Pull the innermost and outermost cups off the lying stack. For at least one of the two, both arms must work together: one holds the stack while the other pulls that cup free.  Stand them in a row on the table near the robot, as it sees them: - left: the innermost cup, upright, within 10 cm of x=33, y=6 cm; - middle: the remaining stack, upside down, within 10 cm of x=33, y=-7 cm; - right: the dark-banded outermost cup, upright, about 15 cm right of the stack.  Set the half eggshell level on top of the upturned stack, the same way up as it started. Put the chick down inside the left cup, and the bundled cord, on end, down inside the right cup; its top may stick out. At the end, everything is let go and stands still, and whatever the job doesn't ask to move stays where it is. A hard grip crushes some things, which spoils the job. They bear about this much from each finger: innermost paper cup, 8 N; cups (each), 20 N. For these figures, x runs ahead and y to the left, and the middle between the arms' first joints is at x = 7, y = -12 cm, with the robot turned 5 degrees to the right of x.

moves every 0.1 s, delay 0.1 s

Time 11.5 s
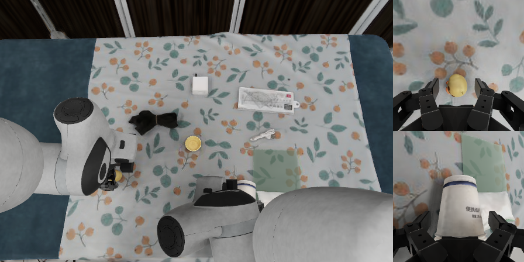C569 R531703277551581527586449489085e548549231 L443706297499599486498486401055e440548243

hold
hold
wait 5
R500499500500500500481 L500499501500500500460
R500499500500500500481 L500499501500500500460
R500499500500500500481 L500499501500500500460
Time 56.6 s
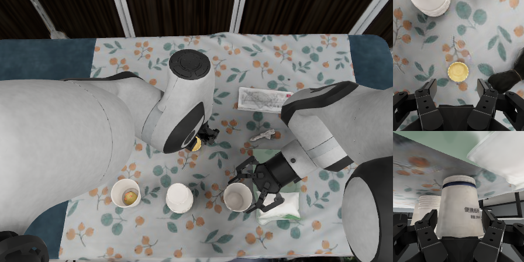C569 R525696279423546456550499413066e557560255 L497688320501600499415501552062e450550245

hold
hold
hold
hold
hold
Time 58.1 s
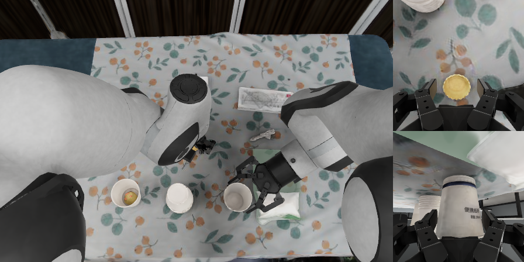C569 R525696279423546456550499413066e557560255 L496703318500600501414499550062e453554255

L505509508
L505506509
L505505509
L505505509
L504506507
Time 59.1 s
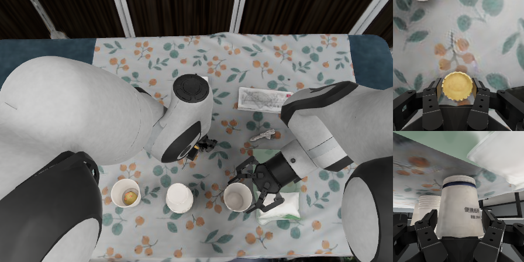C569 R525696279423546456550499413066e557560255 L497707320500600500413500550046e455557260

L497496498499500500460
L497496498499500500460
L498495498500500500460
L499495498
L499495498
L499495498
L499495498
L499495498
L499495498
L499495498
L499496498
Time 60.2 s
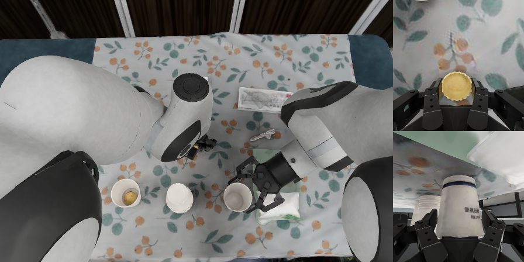C569 R525696279423546456550499413066e557560255 L497707320500600500413500550042e455557260

L499497497
L499498497
L499500496
L499501496
L499501497
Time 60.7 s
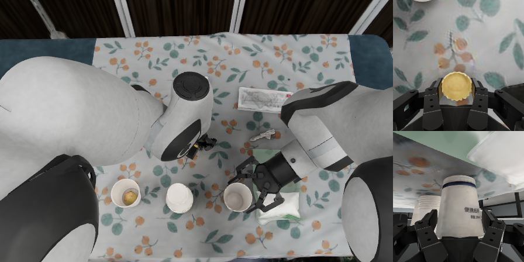C569 R525696279423546456550499413066e557560255 L497706320500600500413500550042e454556259

hold
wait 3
L501495501
L501491500
L501478500
L500467499
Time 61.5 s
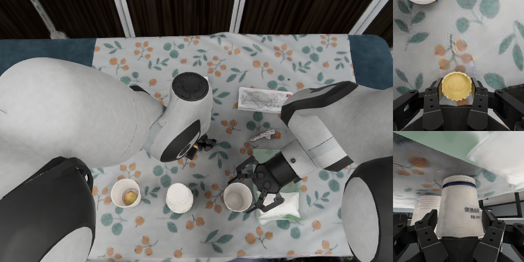C569 R525696279423546456550499413066e557560255 L497706320500600500414500550042e454556259

L499451499
L498439498
L497431495
L497428491
L493440475
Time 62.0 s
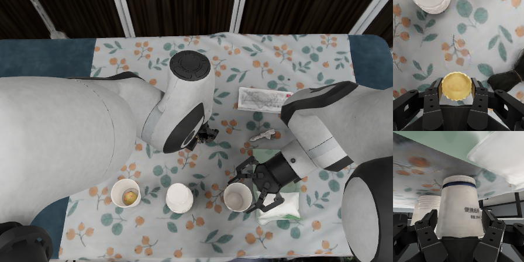C569 R525696279423546456550499413066e557560255 L497687320501600500413501550042e450549244

L490453461
L486471443
L484483431
L483490423
L483493421
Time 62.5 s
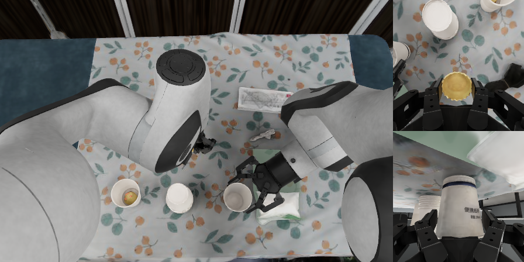C569 R525696279423546456550499413066e557560255 L494672305500600499413500550042e444545220

L485497429
L486500438
L491505457
L496509473
L501509487
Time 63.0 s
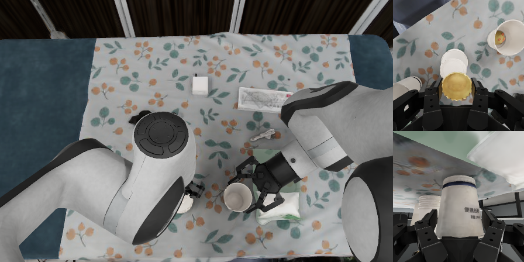C569 R525696279423546456550499413066e557560255 L487673282499600500414500551042e435547198

L506509495
L509506499
L510503500
L511502500
L511502500
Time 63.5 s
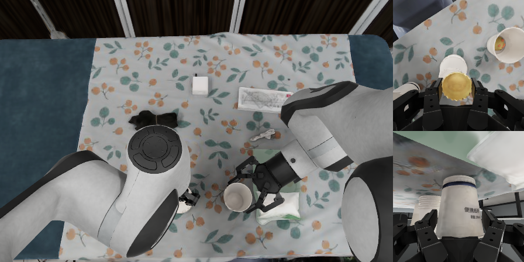C569 R525696279423546456550499413066e557560255 L485675280499600500414499551042e434548195

L511502500
L511502500
L509502500
L507503500
L505502500
L503501501
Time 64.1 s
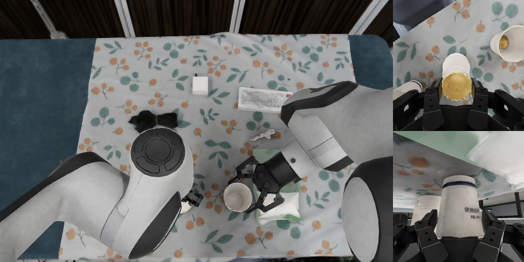C569 R525696279423546456550499413066e557560255 L487676280500600501414500550042e434548196

L502500502
L502498502
L501498502
L500498502
hold
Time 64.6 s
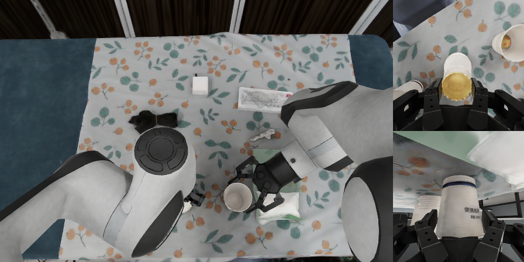C569 R525696279423546456550499413066e557560255 L488676280500600500413500550042e434548197

hold
hold
hold
hold
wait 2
R500500500500500500519
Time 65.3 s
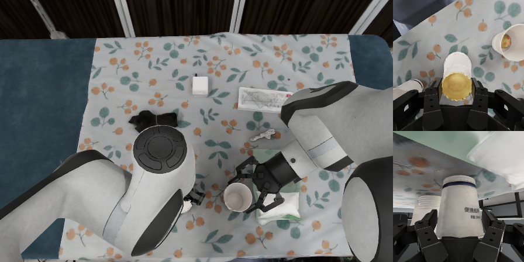C569 R525696279423546456550499413066e557560255 L488676280501600500413500550042e434548198

R500500500500500500519
R500500500500500500519
R500500500500500500506
hold
hold
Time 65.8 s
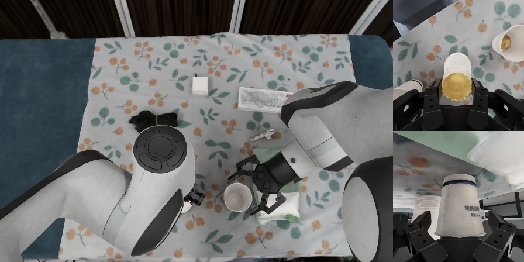C569 R525696279423546456550499413085e557560255 L488676280500600500413500550042e434548198

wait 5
R504497503 L500500500
R509494505 L500502500
R519488512501500498500 L500504500
R529481518502500497500 L500507500
R530475528506501489500 L500508500
R528471535510502481500 L500510500
R521469541517502468500 L500509501
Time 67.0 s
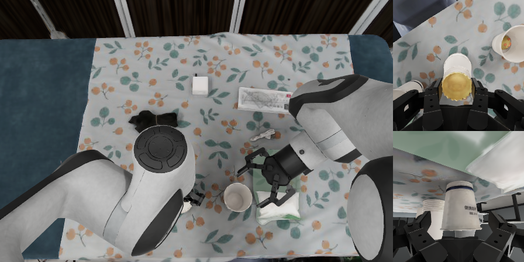C569 R533695285428553456550497414085e558558253 L488676280500600499413500550042e435547198

R512468544523501459500 L500508502
R504469543527501454500 L500506502
R499472538528501453500 L500505502
R499485534529502454460 L500504502501501500516
R503497530527502458460 L500504502501501500516
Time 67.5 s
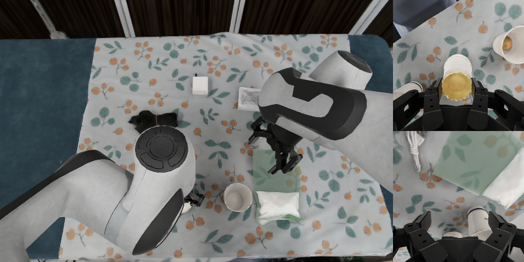C569 R540687306473593476547491412084e558549234 L488678279500600499413501550042e435547199

R503504519521502471460 L500504502501500500516
R507510518518501475473 L500502501501500500513
R509509514514501481490
R509512520515502477500 L499498499
R504512518513501481500 L499497499
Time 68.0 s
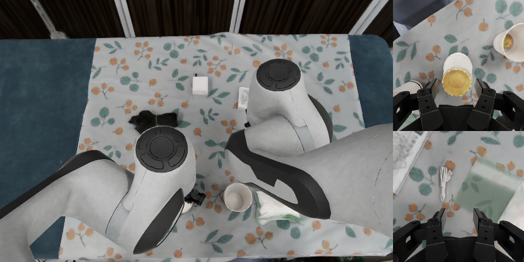C569 R543687316515599502543495410042e556548230 L488678280500600499414501550058e436547200

R501512523514501478500 L496489501
R500513528515501477500 L493481502
R500510523512501481500 L479473510501500500527
R501508517508501487500 L465465516501500500527
R502505511504501493500 L449462525501500501526e489513461
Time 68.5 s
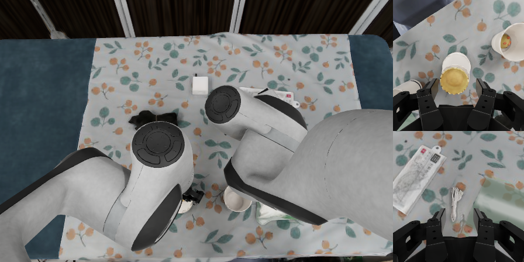C569 R543691323542589518541499409042e550551237 L486676282501600499413501550065e435547199

R505501507502501496500 L438462529501500501514e492512464
R506498504 L434464530
R505497501 L434467529
R504497500 L445472522
R503498499 L456476517e488504492
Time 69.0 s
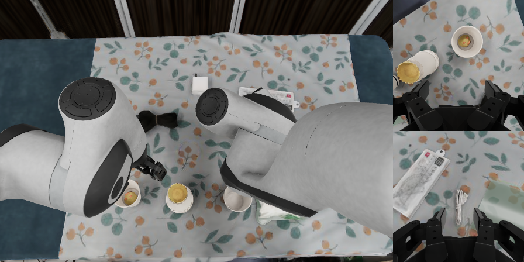C569 R543692325545587520541500409042e548552240 L467667293502600499413502550085e434549193

R503498499 L474481508e484504493
R502498499 L487486502
R501498499 L498489497
L502491495
L502492495
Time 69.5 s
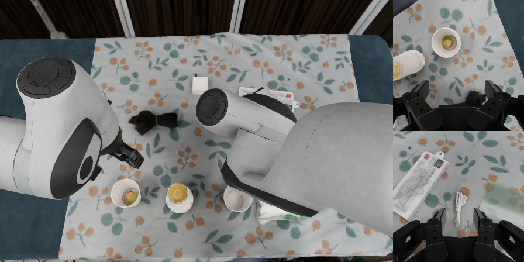C569 R544692325546586520540499409042e548552240 L455663299502600500413502549085e432549193

L501492495
L500492496
L500493497
L500495498
L500497498
